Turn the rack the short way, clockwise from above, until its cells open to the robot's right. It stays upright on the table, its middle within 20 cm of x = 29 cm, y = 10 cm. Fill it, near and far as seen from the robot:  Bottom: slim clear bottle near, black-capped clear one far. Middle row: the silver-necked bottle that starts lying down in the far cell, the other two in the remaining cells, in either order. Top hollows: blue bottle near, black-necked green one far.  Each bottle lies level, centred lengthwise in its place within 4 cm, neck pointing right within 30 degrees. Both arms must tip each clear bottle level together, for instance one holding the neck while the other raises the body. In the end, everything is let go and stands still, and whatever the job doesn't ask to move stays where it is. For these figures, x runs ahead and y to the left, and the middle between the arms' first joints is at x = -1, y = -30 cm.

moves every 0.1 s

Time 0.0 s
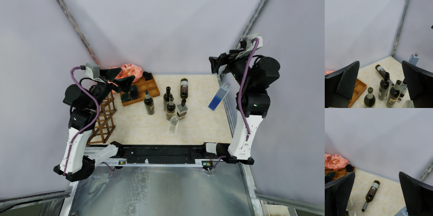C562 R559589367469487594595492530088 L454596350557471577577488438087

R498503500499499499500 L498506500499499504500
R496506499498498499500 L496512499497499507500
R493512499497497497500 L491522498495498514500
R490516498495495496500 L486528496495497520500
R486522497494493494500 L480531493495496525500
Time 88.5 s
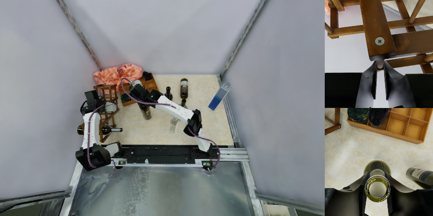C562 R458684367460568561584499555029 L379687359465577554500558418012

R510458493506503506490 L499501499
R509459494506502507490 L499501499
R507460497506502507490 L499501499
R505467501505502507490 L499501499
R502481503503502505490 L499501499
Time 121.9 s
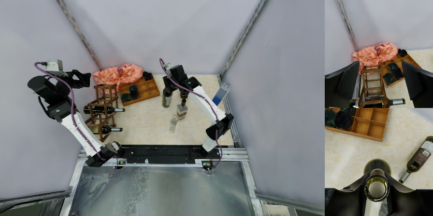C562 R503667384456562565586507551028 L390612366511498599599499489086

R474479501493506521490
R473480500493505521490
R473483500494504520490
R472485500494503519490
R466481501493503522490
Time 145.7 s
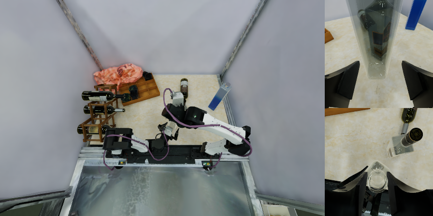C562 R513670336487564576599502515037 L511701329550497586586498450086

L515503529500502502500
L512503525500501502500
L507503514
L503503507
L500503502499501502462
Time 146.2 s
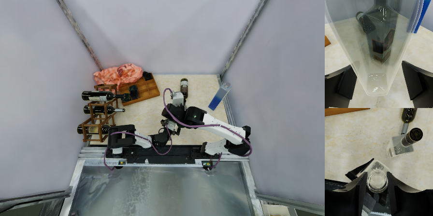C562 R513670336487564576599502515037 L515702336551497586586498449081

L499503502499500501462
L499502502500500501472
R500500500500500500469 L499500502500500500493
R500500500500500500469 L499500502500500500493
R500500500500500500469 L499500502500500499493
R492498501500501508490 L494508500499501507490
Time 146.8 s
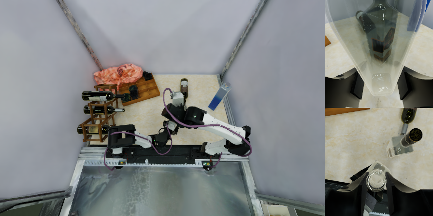C562 R513670336487564576599501516032 L515702336551498586586499449056

R484496501500501515490 L489515499499503514490
R478496501499503522490 L477519498498504521490
R474496501499504529490 L466522496498506528490
R472493500498504535490 L459521492497508531490
R471491500498504538490 L456519492498509533490
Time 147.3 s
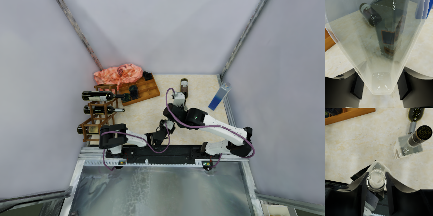C562 R510672337481561577598516511032 L507704337552509585584514447056

R471489500498504539490 L455517492497509533490
R469487500498504539490 L454516492497509533490
R469486500498504539490 L455515492497510533490
R469484500498504540490 L455514492497510532490
R469483500498503541490 L455512492497510532490
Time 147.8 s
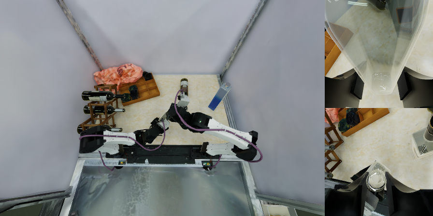C562 R506673337468554578589546504031 L493704337552527581572537441056

R469481500499503541490 L456510492497510531490
R469479499499503542490 L457507493497509531490
R471475500499503542490 L459504494497509530490
R474471500500503543490 L462499495497510530490
R475467501500503544490 L463495496498510529490
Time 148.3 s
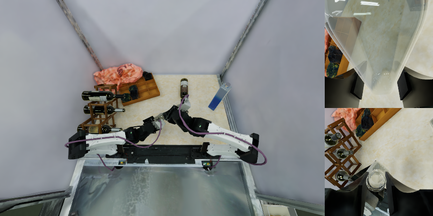C562 R500677337459545579572569498031 L479703338547543577555554436056

R475466501501503545490 L464493497498509529490
R476464500501502546490 L466492497497509528490
R478462500501503546490 L467489497497509528490
R479459500501503547490 L469487498497509527490
R480458499501503547490 L470485498498509527490
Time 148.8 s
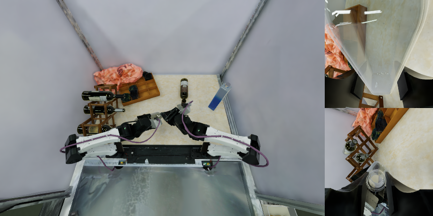C562 R496680338452533581548587493031 L468698339536557574533566432056

R482457500501503548490 L471485498498509526490
R485455499502503548490 L474483498497509526490
R487454498502503549490 L475481499497509526490
R488456498501504548490 L478480500498509525490
R488461498500503546490 L480482501497508524490
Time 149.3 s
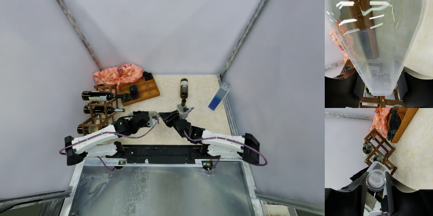C562 R492681338449518584520598491031 L460690341524566571509571430056

R488468497500502541490 L484485501497506521490
R489472496500502537490 L489484502498505518490
R491475495500501531490 L495486502499504513490
R493478495500500525490 L499488502500503508490
R496477495501498521490 L502492501500502503532
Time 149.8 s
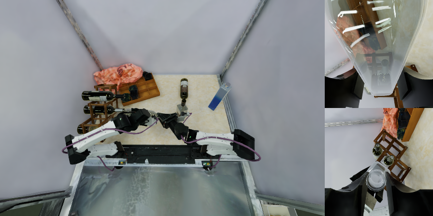C562 R488683338450510586499599488031 L456686342513572568492569428058

R498476494502497518490 L504495501501502500532
R500475493502497516490 L500498498500500501527
R501475493501497516490 L494500497500498503500
R501475493501497515490 L488495490499496504500
R502475493501497515490 L482490483499494505500
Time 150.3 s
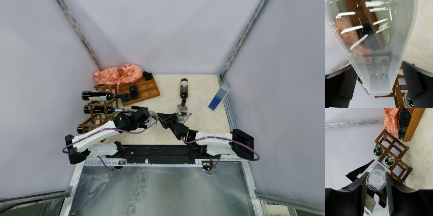C562 R488683338450509586498599489031 L455686341513574566491567427086

R502475493501497515490 L483478474500494504500
R503475493501497515490 L484471471502495503500
R503474493501497515490 L484473476503495503500
R503474493501497515490 L484476481504495503500
R503473493501497515490 L485480485504495503500
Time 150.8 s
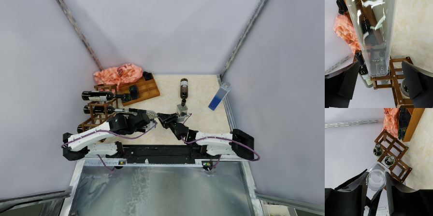C562 R489683338450509586498599488031 L454678332514575565491566425086

R503474493501497515490 L488480487504497502500
R502475493501497514490 L491481490504497501500
R500479494501497512490 L491485493505497502500
R498484495501497509490 L493487495505497503500
R498490497501498506490 L494489496505498503500
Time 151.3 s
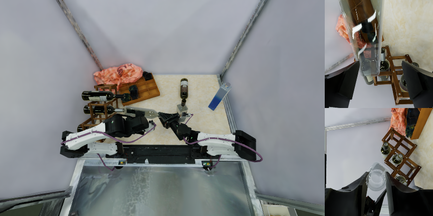C562 R490679337449504586488599489031 L454673328516574565492567426086

R498493497501498504490 L496489497504498502500
R499493498501498503490 L497489497504498501500
R499495498 L497489497504499501500
R499496499 L497492498504499501500
R500498499 L495494500504498502500
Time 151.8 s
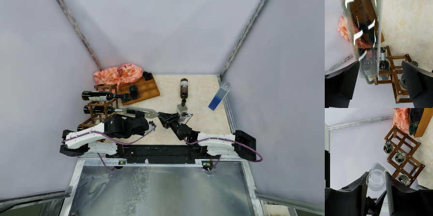C562 R489677337448502585485598489031 L455670326517574565491567426086

L495495501504498502500
L495495501504497502500
L495496502504498502500
L494496502504498502500
L495497502504498502500
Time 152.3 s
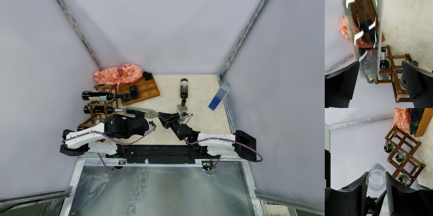C562 R490677336448501585485598489031 L455670326516573566491568427086

L495497501503498502500
L497498501502499501500
L498499501
hold
R501501502
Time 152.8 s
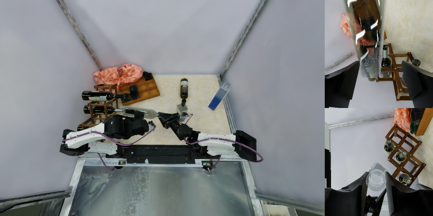C562 R489677336447501585484598489031 L454669326515572568491570429086

R500502502
R501509501500503497490 L499499499499500497500
R502516500500505495490 L497497498499499495500
R502531500499507490490 L494494497498499491500
R500545499499509486490 L493492496497499488500
R500544501499508485490 L494493496497499489500
R497550502499508484490 L496493495496499489500
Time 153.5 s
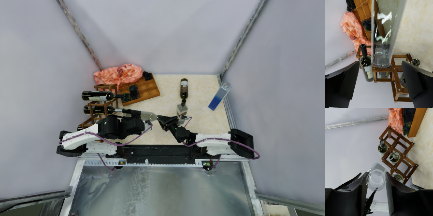C562 R488685334449505586491599488031 L451667326519570569497570429086

R495549503499507484490 L498494495495499489500
R492546503499506487490 L498495495494500489500
R485548503499503487490 L496493495494500487500
R480545504499501489490 L496491494494500485500
R479538504499501491490 L498490495495501485500
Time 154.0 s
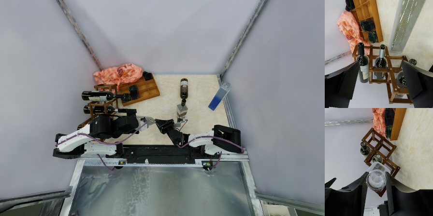C562 R484702334452515586505599485031 L448663326525570567507568427086

R472531505500500494490 L499488496496501484500
R464521507500498498490 L499486498496500484500
R458515508500497501490 L501483499497500483500
R456515509500496502490 L501477502499500480500
R459517510500497502490 L501473504500499477500
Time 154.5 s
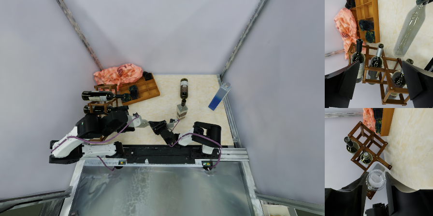C562 R471712336448519583509598483031 L443658326531567567523563426086

R466516510 L500469508502498475500
R475515510500499500490 L502466510503498474500
R487509509 L505464514506499475500
R494504509 L506462516508499475500
R498502508 L507461521510498476500
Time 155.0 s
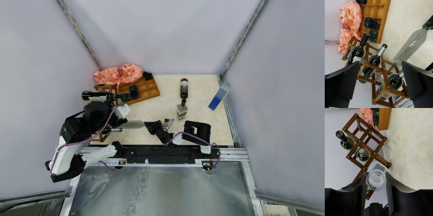C562 R463716336444519581508598483031 L434648331534557575552555435086

R498503508 L505459523512498476500
R499504508501503499490 L503456526514497476500
R499504508501503499490 L501454528516497476500
R500504507501503499490 L499452530518498477500
R501504505500502498490 L497452533519499478500
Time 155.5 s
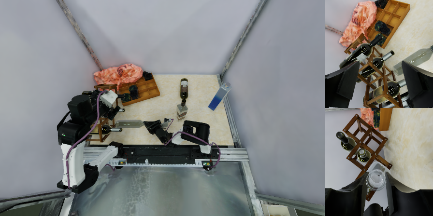C562 R462716337445518581508598483031 L425639339527542587577544454086

R502503504 L505460526516504484500
R502501503 L504460527516504484500
R501502502 L500459527516504484500
R501502501 L497461523515502486500
R501503500 L491460524516500485500
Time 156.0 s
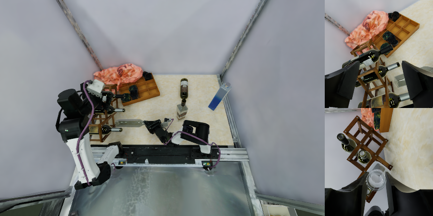C562 R462716338446518582507598483031 L418631348522529593589533468086

R501503499 L491459525517502485500
R501503499 L492461522516502487500
R501503499 L485460523516501487500
L485461524515502487500
L486461521515502488500
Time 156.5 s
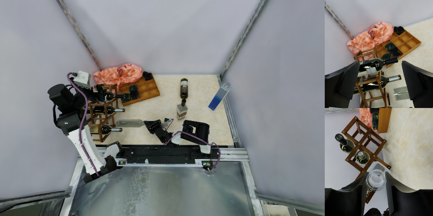C562 R462717338446519582509598483031 L409625355518518597596520479086

L481462520515501489500
L483464519514502490500
L482466516514502491500
L491469511512504495500
L495472509511504497500
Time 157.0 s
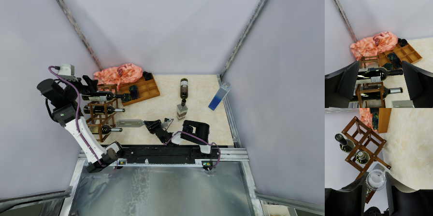C562 R462717338447519582509598483031 L397619363511508599599503489086

L496475507510504498500
L494476506510504499500
L493479506509503499500
L495481506508504500500
L500482504507505502500
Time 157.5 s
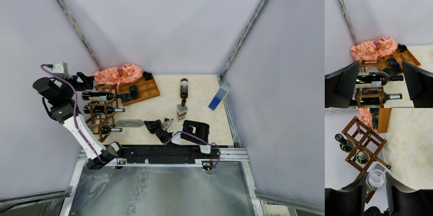C562 R462717338447519582509598483031 L392617365508504600600497492086

L500483503506505502500
L499484503506504503500
L498484503506504503500
L498485503506504503500
L500485502506504503500
